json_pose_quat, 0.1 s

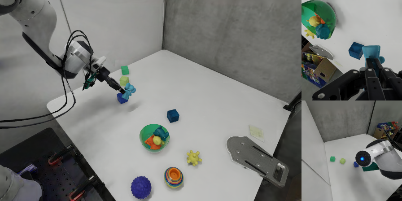R 573 164 185, 36 -67 -66, 50 73 -47, 8. Camera 195 -399 750, 53 49 -69, 69 -72 2
{"arm": {"position": [0.573, 0.164, 0.185], "rotation": [0.266, 0.184, 0.891, -0.318], "gripper": 0.008}}

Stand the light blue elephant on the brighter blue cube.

{"arm": {"position": [0.588, 0.198, 0.178], "rotation": [0.374, 0.229, 0.843, -0.313], "gripper": 0.000}}
